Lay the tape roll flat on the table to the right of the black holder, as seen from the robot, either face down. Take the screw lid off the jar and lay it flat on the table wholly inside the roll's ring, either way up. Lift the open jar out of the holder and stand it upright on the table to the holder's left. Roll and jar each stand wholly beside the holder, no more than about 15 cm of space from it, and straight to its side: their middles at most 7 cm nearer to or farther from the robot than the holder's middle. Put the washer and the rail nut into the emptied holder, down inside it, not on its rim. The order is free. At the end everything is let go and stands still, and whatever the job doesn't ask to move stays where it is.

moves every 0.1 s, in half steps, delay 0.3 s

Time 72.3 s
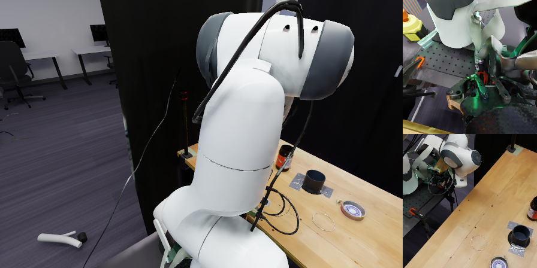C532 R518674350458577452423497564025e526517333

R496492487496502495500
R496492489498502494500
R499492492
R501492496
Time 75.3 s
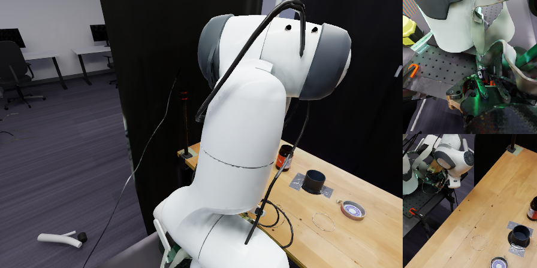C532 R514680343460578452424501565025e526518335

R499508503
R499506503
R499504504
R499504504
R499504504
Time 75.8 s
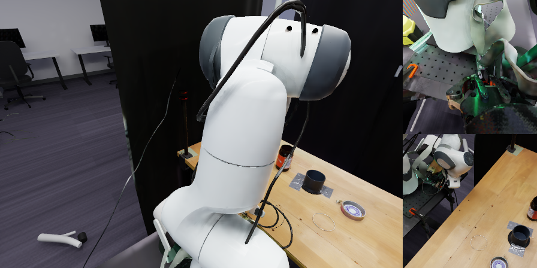C532 R514680343459577451424500565025e527518335

R499504504
R499504504
R499504504
R499504504
R499504504
R499504504
R499500504
R499498504
R499498504
R499498504
R499498504499500503476
R499498504499500503476
R499498503499500503479
R498498501499500503488
R500498500499500503488
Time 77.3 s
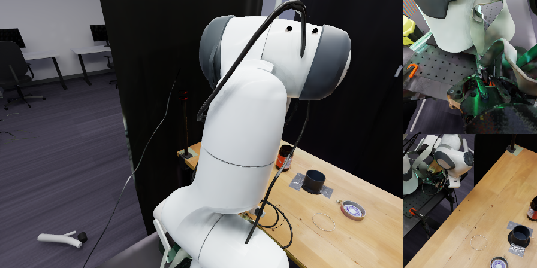C532 R514680343459577451424500565017e527518336

R500498500499500503488
hold
hold
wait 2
R506488504
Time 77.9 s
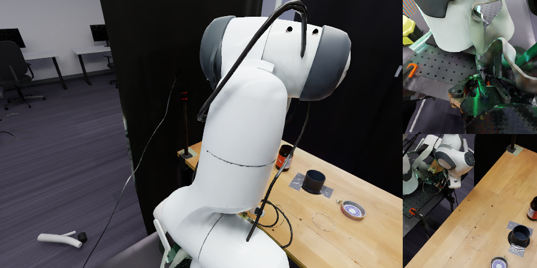C532 R514680344459577451424500565012e527518336

R511478509
R526450527
R541424542
R563400560
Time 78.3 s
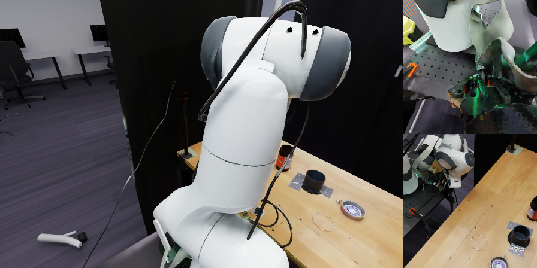C532 R514680344458577451424500565012e527518336

R585388576505500496490
R593402569508500491490
R598424557509498489490
R596444543511496488490
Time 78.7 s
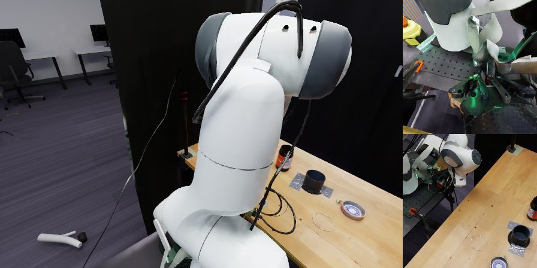C532 R517672351457575450424499565012e525517333

R572464521506496492490
R574476520506494492490
R581482522507494489490
R592484531508494487490
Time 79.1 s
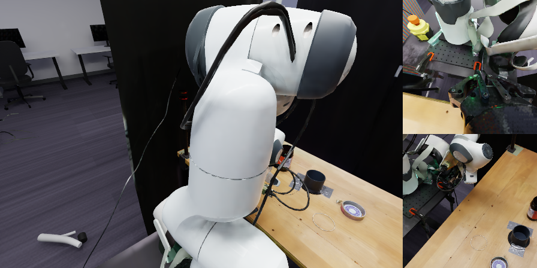C532 R529662363459579455425499566012e522514327

R577488524507494489490
R580492527508494491490
R583494530510494491490
R594494539511494488490
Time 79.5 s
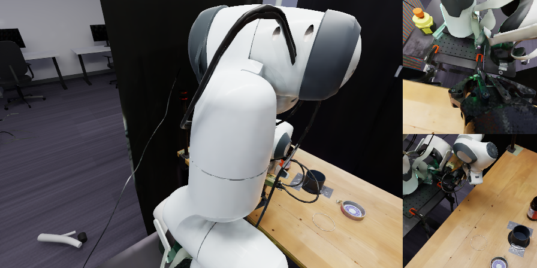C532 R538659368462583459425499566012e523514327

R581498529509496489490
R584498532509496489490
R587500535509494489490
R598498542510494486490
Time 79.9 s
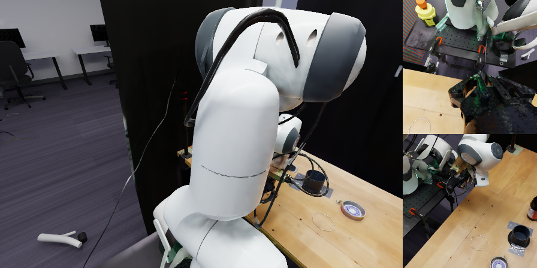C532 R548657374465586462425499566012e525515328

R580500533509494489490
R582498534509494489490
R587498537510494486490
R598496542512494486490
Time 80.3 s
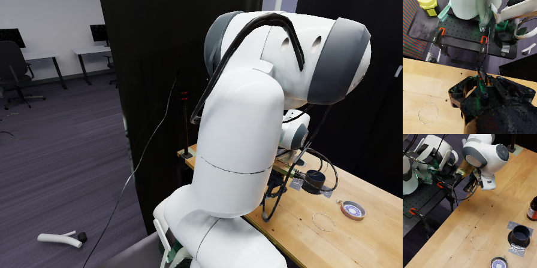C532 R558657380468589466425499566012e528516329

R581498531508494487490
R584498532508494487490
R589498536510494486490
R598496544512494486490
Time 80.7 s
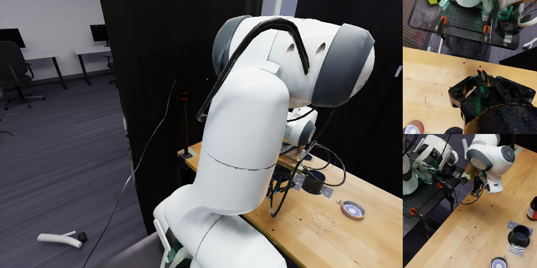C532 R568656386472591471425498567012e532518332

R582496533509494489490
R584496534508494487490
R588496539510494486490
R599494546512494484490
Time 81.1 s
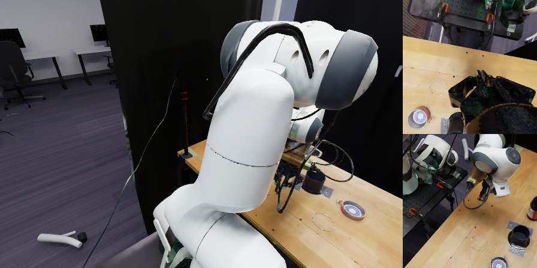C532 R577656392476594475425498567012e535520334

R581494535508494487490
R585494536508494487490
R588494539510494486490
R599492546512494484490
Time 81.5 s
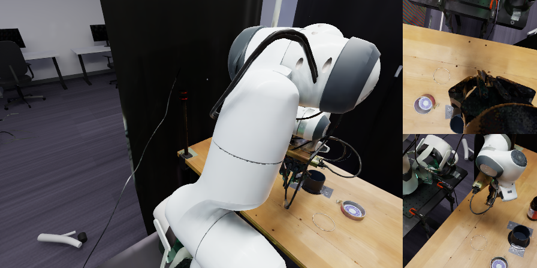C532 R587655398480596480426498567011e538522336

R582494534508494487490
R585494536508494487490
R590494538510494486490
R601492545512494484490
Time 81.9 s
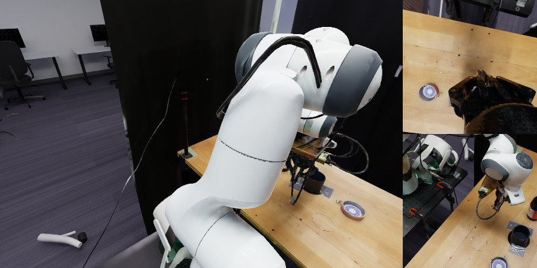C532 R597654404484598485426498567011e542525338

R584492534508494487490
R586492538508494487490
R589490541510494484490
R599490548512494484490
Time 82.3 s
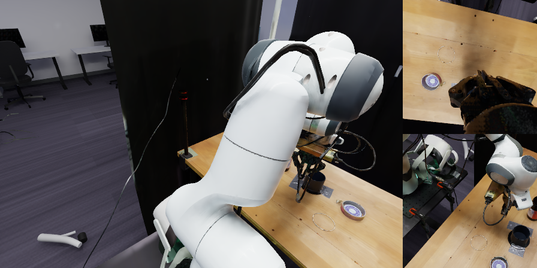C532 R607654410488599490426498567011e546528340

R583490536508494485490
R586502538508494485490
R589510541510494484490
R578512534510494484490
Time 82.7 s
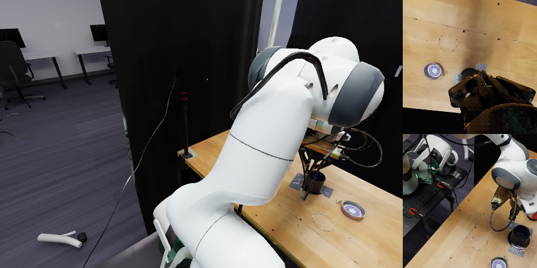C532 R618653417492600495426497567011e550532343

R565530525506494487490
R552546517503494491490
R539558511501494491490
R532560507499494492490
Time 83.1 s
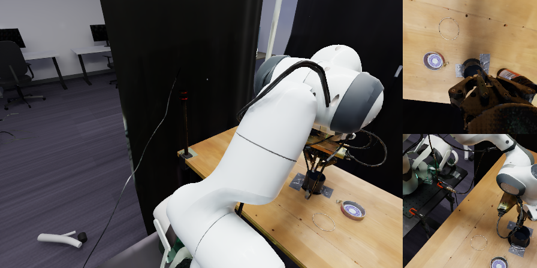C532 R626656422496600500426497567011e554537346

R528546502499494492490
R525534500499494492490
R525524500499494492490
R525516500501494491490
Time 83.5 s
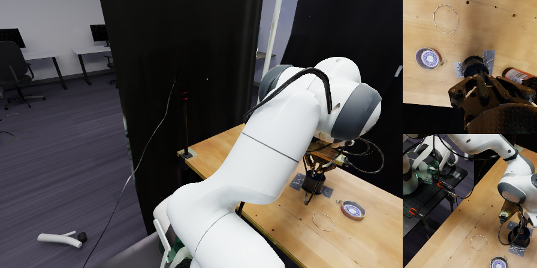C532 R628665423496600500426497567011e557542348

R523508501501494491490
R523506501501494491490
R523504499499494492490
R523506499499492492490
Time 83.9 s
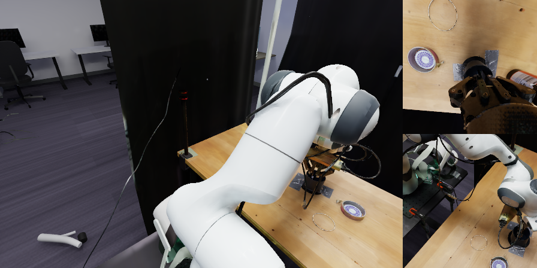C532 R628670423496600500426497567011e559545350

R523508499499492492490
R521510500499494492490
R521504500501494491490
R521498500501494489490
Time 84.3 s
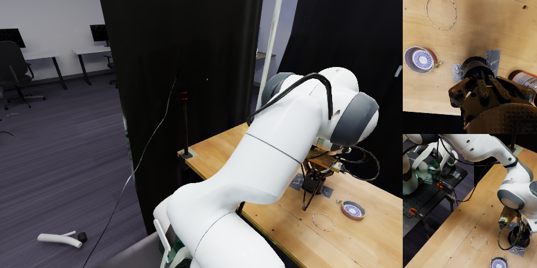C532 R628673423496600500426497567011e560546350

R521494500499494492490
R518492498499494492490
R518492498499494492490
R518492498499494492490
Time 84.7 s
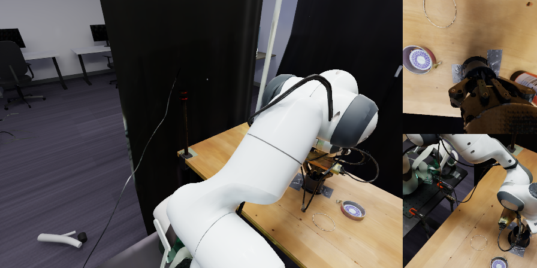C532 R629675424496600500425497567011e560547351

R516492499500494494490
R510492499
R506494500
R502496499
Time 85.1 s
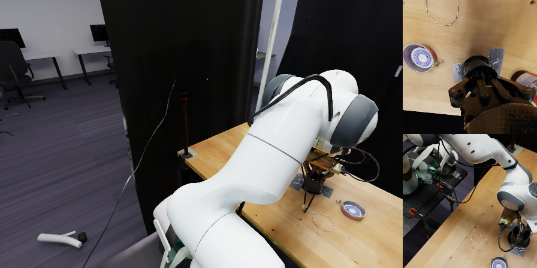C532 R630675424498600500424499565011e560547351

hold
hold
hold
hold
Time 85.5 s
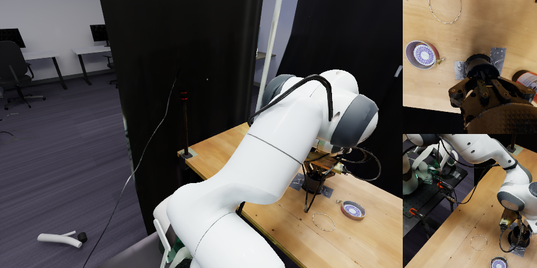C532 R631674424500600500423500564011e560547351

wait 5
R497498499500502500514
R497498499500502500514
R497498499500502500514
R497500499500502500505
R497500497
R497500497
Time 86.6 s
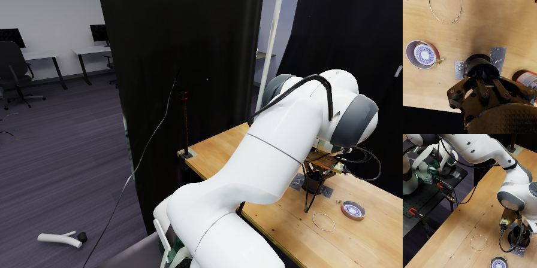C532 R631674424500600500423500564022e560547351

R496500499
R497500499
hold
hold
hold
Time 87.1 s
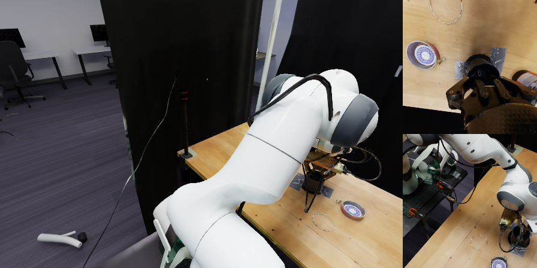C532 R631674423500600500423500564025e560547351

R499472503
R499444503
R494406500
R486378494
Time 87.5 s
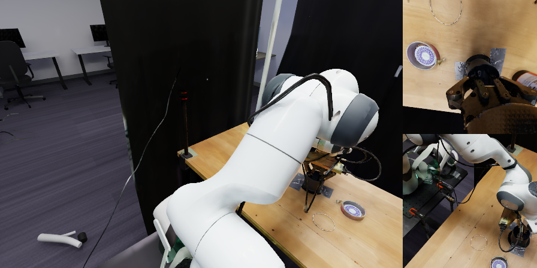C532 R631674423500600500424500564025e560546350

R455398483494502506500
R424428474492502509500
R404462468491504511500
R392488465492504513514
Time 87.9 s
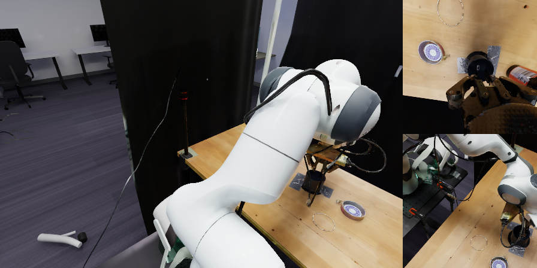C532 R632662424502600501424501565025e557541348

R389500462490506514514
R389502462492506513510
R413500471493504511500
R414498473493504511500
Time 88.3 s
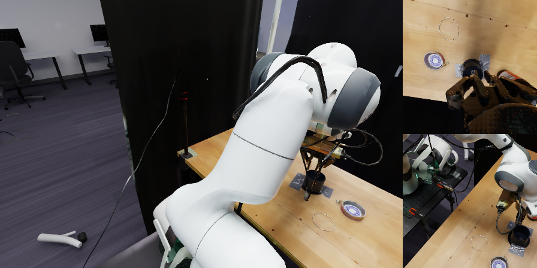C532 R619655420499600497425501566037e550533345

R412496476495504510500
R401498473494506513500
R420496479495504510500
R417496478495504510500
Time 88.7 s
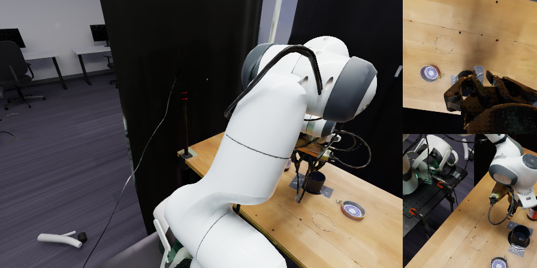C532 R609656416495600493426501567038e545529343

R413496478495504510500
R402498475493504511500
R421496481495504510500
R419494482495504510500
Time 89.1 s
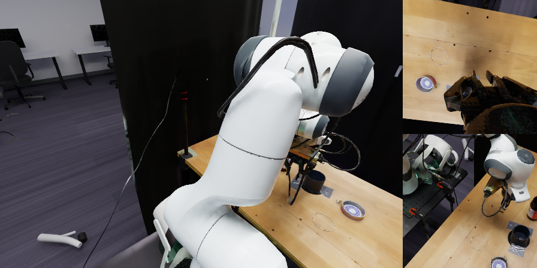C532 R596657412491599490428500569038e541525340

R415494479495504510500
R404496476493506511500
R421494481494504508500
R419494482494504508500
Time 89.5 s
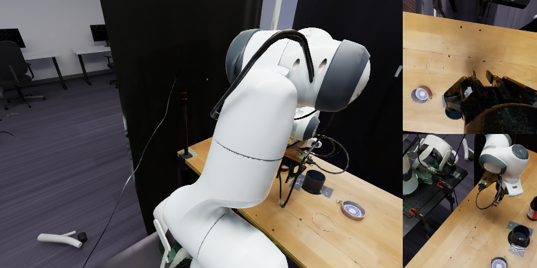C532 R586658409488599488429500570038e537523339

R416492481495504510500
R405494478493504511500
R423494483494504508500
R421492481494504508500
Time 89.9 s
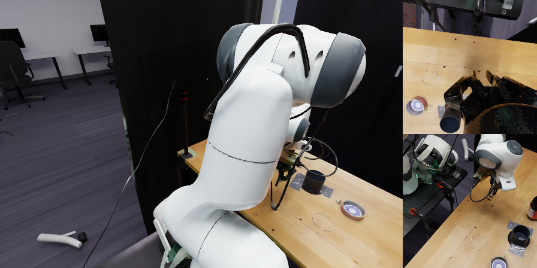C532 R574659406485598485430500572038e533521337

R416492481495504510500
R405494480493504511500
R424492485494504508500
R419492484494504508500
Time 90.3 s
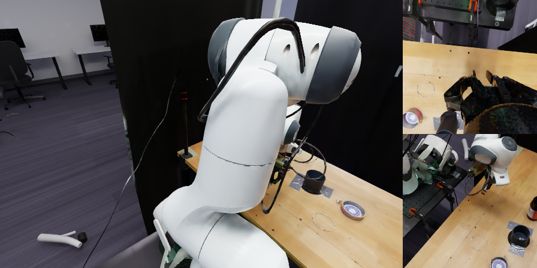C532 R561660402481597483432500573038e529518335

R417492483494504508500
R405492480493504511500
R424490486494504508500
R422490485494504508500
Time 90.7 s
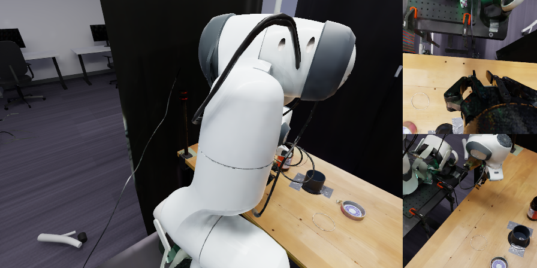C532 R550661398478595480433500574038e526517333

R417490483492504509500
R405492480493504511500
R422492487494504508500
R422498485492504509500
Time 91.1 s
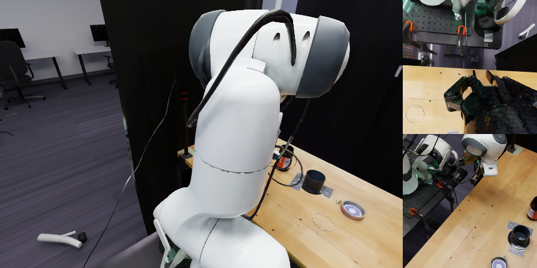C532 R540662395475594478435500576038e523516331

R421506483492504509500
R419510484493504511500
R426520484494502508500
R436528489498502507500
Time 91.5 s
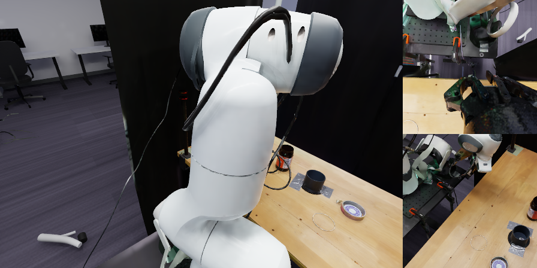C532 R528663391471592475436501577038e520515330

R456522500
R463528503
R468530506
R469534508
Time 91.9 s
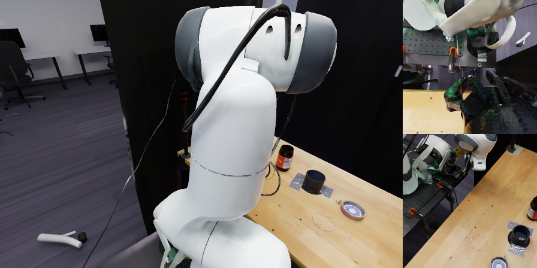C532 R519666386468591473437501578038e518515331

R472528511
R475526514
R478522517
R478522517
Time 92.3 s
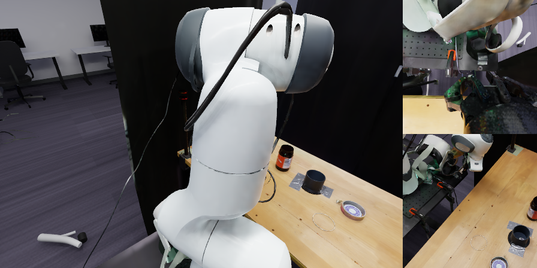C532 R516670384468591473437501578038e519515332

R478522517
R478522516
R478522516
R480518517
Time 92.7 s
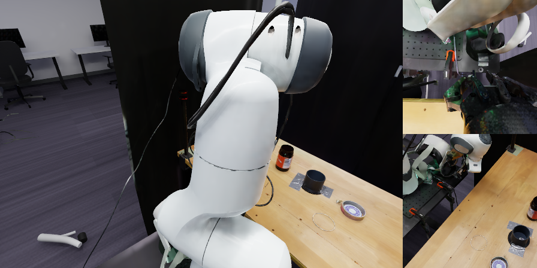C532 R515673383468591473437501578038e520516334

R483512518
R483508520
R486506521
R486504521
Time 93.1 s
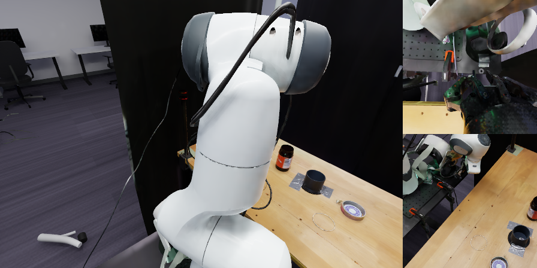C532 R514675382468591473437501578038e520517336

R486504521
R488502521
R493502517
R498502513
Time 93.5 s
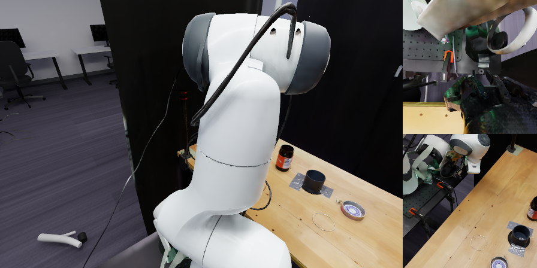C532 R514675383468591473437501578038e521517337

R500502506
hold
hold
R503498497
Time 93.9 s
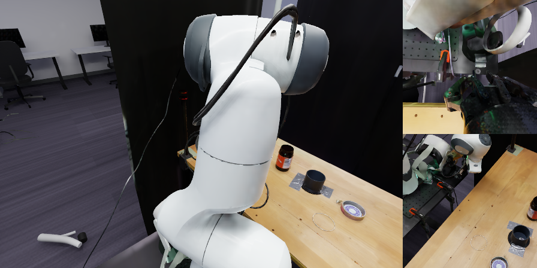C532 R512676385467591474437500578038e521518338

R503496497
R501496497
R501496497
R499496498
